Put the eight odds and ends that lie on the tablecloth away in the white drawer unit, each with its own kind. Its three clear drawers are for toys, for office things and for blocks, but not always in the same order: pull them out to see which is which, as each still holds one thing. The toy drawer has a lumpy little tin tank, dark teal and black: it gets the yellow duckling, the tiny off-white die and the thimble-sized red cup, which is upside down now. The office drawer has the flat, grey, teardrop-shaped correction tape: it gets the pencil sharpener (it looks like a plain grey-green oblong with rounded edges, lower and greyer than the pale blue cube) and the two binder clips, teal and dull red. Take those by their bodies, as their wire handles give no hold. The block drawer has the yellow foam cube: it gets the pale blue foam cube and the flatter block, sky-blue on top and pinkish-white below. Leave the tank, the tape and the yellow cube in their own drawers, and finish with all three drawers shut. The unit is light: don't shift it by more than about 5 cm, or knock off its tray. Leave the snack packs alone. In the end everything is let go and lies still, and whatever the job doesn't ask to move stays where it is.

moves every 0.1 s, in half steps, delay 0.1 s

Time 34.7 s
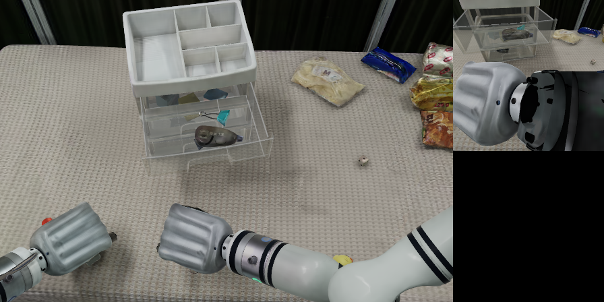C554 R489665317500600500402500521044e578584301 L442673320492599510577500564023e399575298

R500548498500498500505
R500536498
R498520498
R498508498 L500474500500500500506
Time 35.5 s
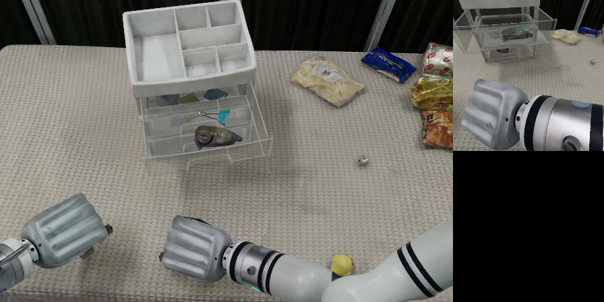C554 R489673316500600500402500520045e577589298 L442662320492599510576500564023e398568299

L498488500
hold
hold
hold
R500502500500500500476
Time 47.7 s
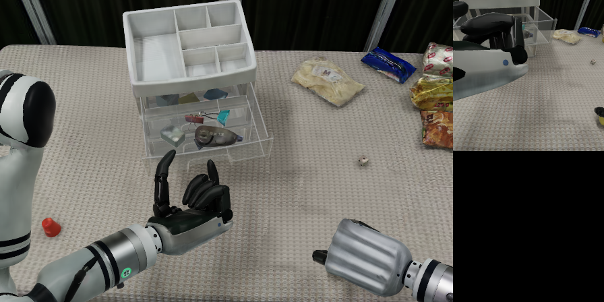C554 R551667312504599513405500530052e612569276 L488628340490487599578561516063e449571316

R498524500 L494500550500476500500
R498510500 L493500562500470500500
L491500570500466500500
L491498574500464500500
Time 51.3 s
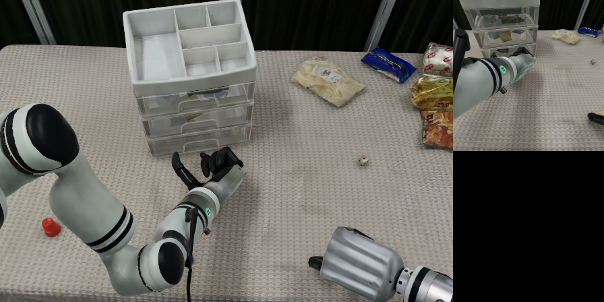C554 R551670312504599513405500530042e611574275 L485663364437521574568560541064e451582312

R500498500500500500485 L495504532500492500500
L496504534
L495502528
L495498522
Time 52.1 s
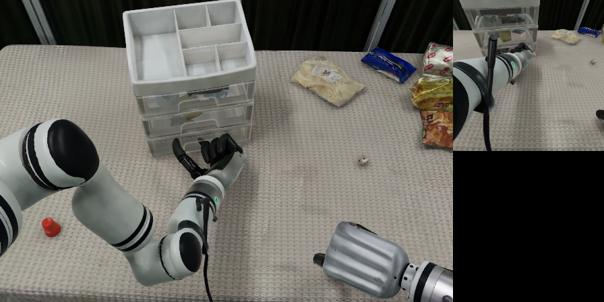C554 R551664312504599513405500530023e613569275 L485662371432509573561562549064e456585309

R502464502 L500486494510500506500
R502488502 L502488490506500502500
L506490464504510502500
L509490440504518502500
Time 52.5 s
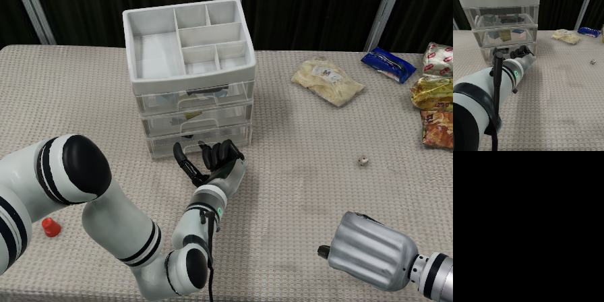C554 R551658312504599513405500530023e614562275 L485661367434503575560562550065e458588307

L510494423502530500500
L508492420502540500500
L506492422502542500500
L507492428504540500500
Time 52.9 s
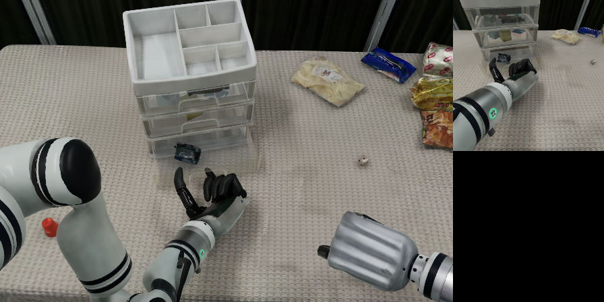C554 R551658312504599513405500530023e614562275 L488661350455504589571562534065e456588307

L504492450504528500500
L503494470502516500500
L500506494486506493500e465482518
L496518506467502488500e451456532
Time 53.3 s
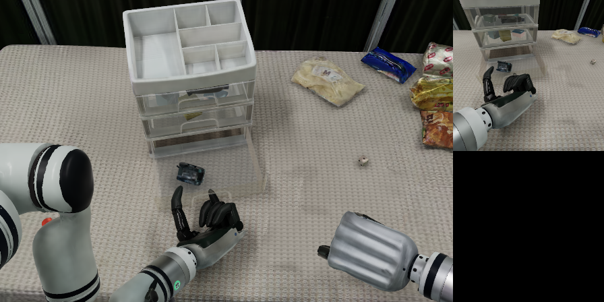C554 R551658312504599513405500530023e614562275 L489662342468507594576562521065e453588308

L496512508473502489500
L500508496486506497500
L505502472494514498500
L506496458498522500500
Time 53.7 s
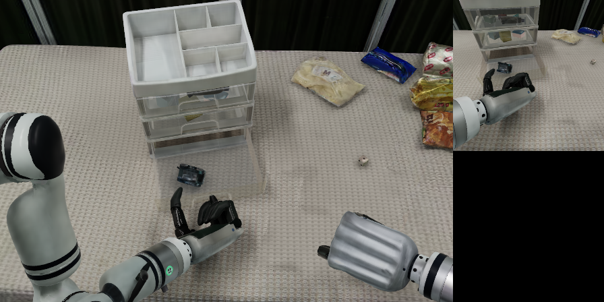C554 R551658312504599513405500530023e614562275 L489664341473521594579560510065e448583312

L503498470500514500500
L498498492e488502501
Le488502501
hold
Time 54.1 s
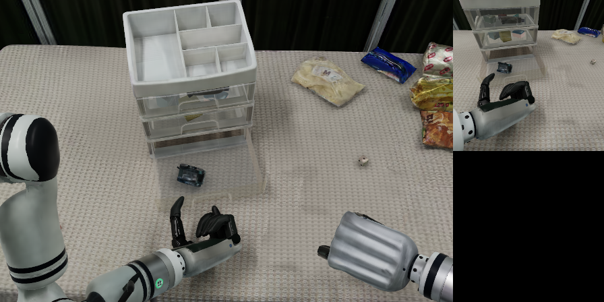C554 R551658312504599513405500530023e614562275 L489663338479521596580560505065e446583312

hold
hold
R486498511502498502500 L488496497494496496478
R475496521502498504500 L476494493490492490478
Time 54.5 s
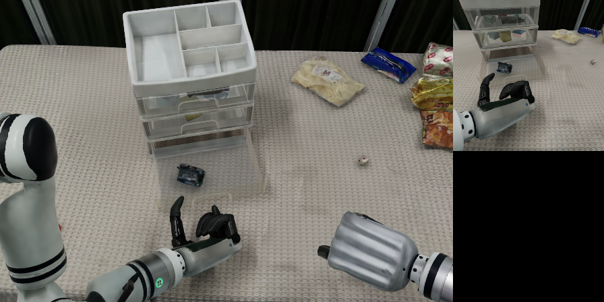C554 R550658313504599513405499530023e613563277 L489663337478523595581559504059e444582312

R448488544504498510500 L453484488481484481489
R431484561505496512500 L437478483473478475500
R411480576507496516500 L423472482469472471500
R406482582507496516500 L417472478464468468500
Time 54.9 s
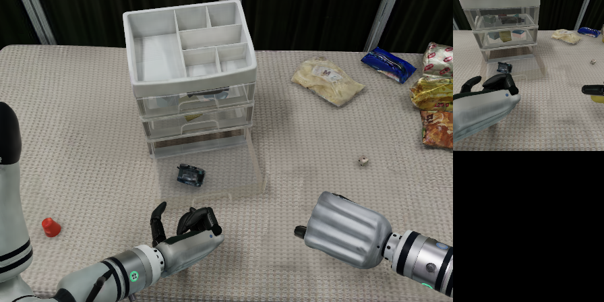C554 R538655324496599516404491527023e608566283 L477660334470545584589545507046e434577313

R402484587507498514500 L419478484466466468500
R404486589509498512500 L423486490468466467500
R406490588509500512500 L430496495472462467500
R406494590509504512500 L434504501473460469500
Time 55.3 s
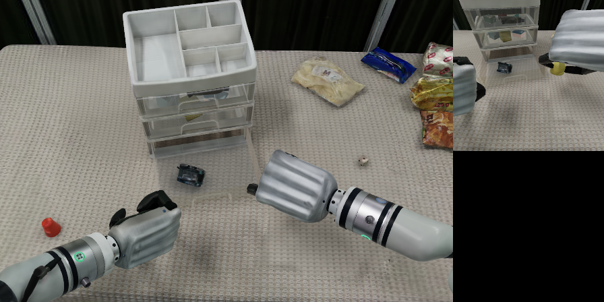C554 R519652342487597522405481526023e598573292 L462657331466571561594525523046e418570311

R404498589511506512500 L432508503473460469500
R402500585511506512500 L426506507475462469500
R409512574508506510500 L408506506472464467500
R417520566508508510500 L390502505472466467500
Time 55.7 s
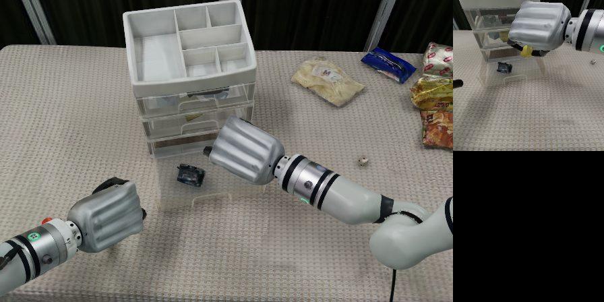C554 R501653359481594529408473528023e584584297 L448659331474591533588509546046e407564306

R442540545506506506500 L378500506475472471500
R463554528504502504500 L382500503477476473500
R485554513 L410498504485486483500
R490546502 L438498503491492488500
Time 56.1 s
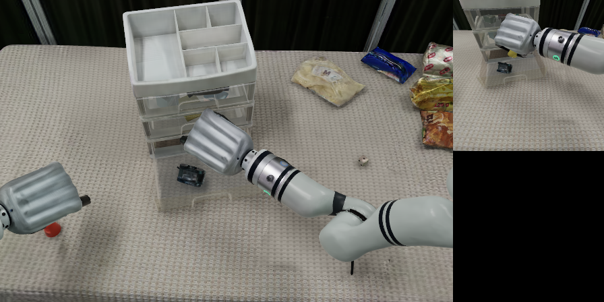C554 R493662367479592532410469530023e570594297 L426659331489599513579501561046e398557300

R494530500 L474498501496496494500
R496516500 L486500501
R496504500
hold
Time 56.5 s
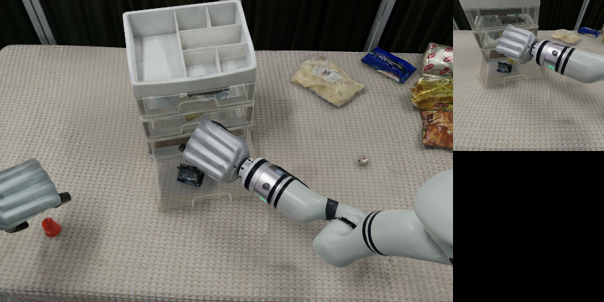C554 R492666367480592533410469530023e564598295 L423659332492599511578500563046e396556299

hold
hold
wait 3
R500500500500500500527 L500518500
R500500500500500500527 L500534500
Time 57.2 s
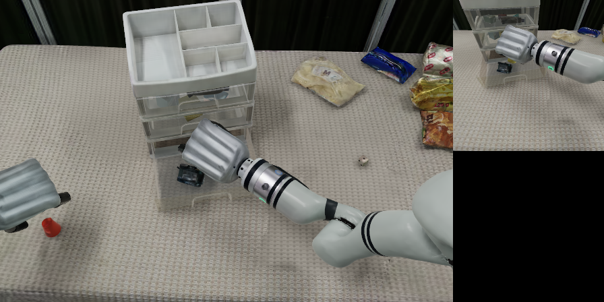C554 R492666367479592533410469529032e565598295 L423660332491599511578500562046e396558299

R500488498500500500516 L504552498
R502476496500500500505 L504560500
R520456499496504502500 L504546500
R538444500494506502500 L502526500
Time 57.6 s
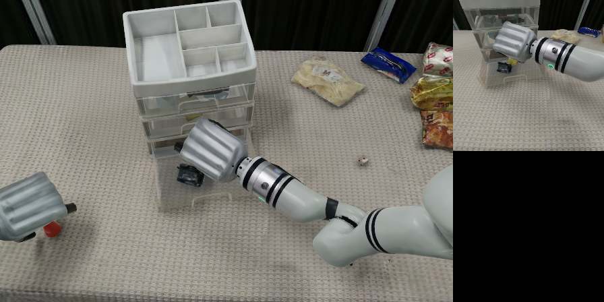C554 R492662365479592533409469529043e570594297 L423670331491599511578500562046e397566298

R572446505488510501500 L502510502
R596458506484512501500
R621478510482516499500
R629492510482518497500
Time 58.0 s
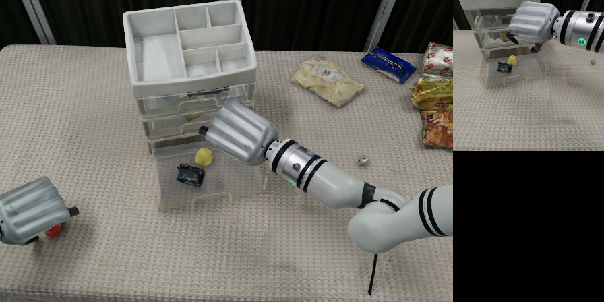C554 R509652366480595525412471539043e585582298 L423671331491599511578500562046e397568298

R633510508480520491500
R630518506479522489500
R628526504479524489500
R628530502481526489500
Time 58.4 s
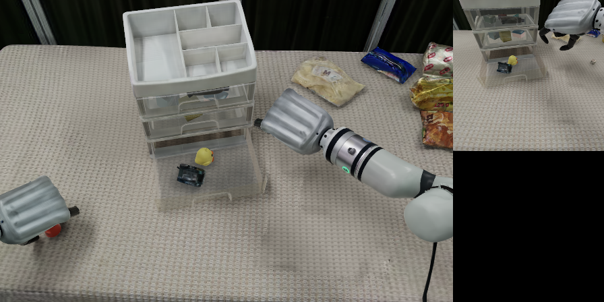C554 R535655368489598514418483555043e596573294 L423671332491599511578500563046e397568298

R628530500484526491500
R628528496484528491500
R622524496486526491500
R612522495488526493500
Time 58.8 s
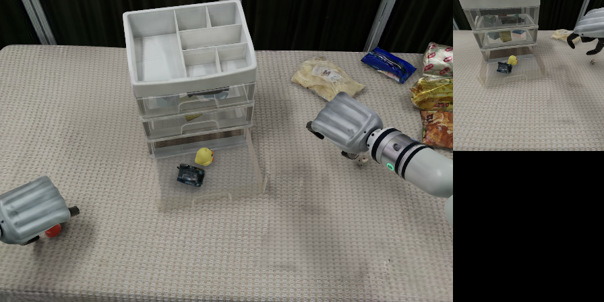C554 R556660368496600505427493568043e601569291 L423671332491599511578500563046e397568298

R582516496492518494500
R556512497494512496500
R526504499498506498500
R512502497
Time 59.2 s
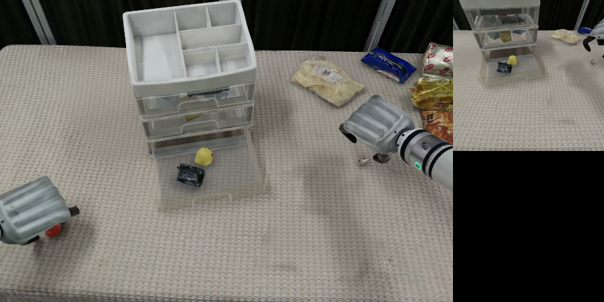C554 R570663368499600501435499576043e604567289 L423671332491599511578500563046e397568298

R504502498
hold
hold
R502516498498502500493 L500500500500500500468
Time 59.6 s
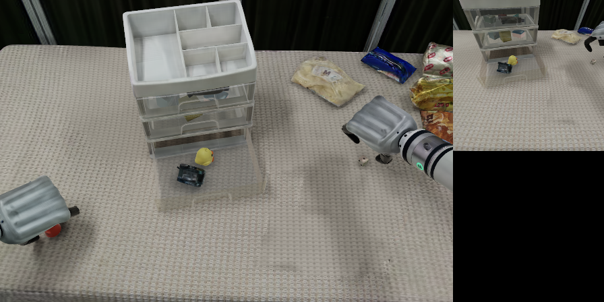C554 R571663368500600500436499577043e603569289 L423671332491599511578500563046e397568298

R502530500498502500493 L500500500500500500468
R500546498500502500500 L500500500500500500489
R500552496500504500500
R498540494
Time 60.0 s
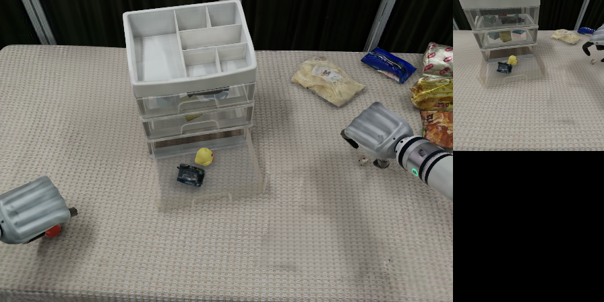C554 R571671368500600500438499578042e602573289 L423671332491599511578500563021e397568298

R498522498
R502508502 L500474500
L500450500
L498436502
